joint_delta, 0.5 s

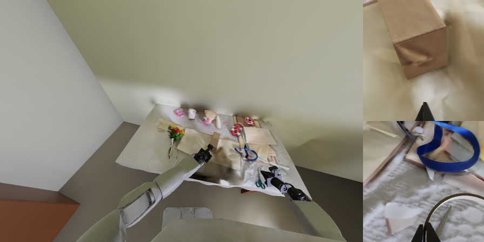R joints 34 -34 -15 88 -21 -9 22, 376 -546 83, 76 10 -65, 20 -98 8, 3. L joints 21 12 -61 -71 27 23 -3, 536 -170 62, 51 -57 -65, -74 -67 -1, 0. Torso joints -135. Base. Camera 158 60 909, 66 0 -75, 1 -100 0

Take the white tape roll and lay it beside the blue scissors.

R498532453454452461476497 L500500501500501500500500 B500500500
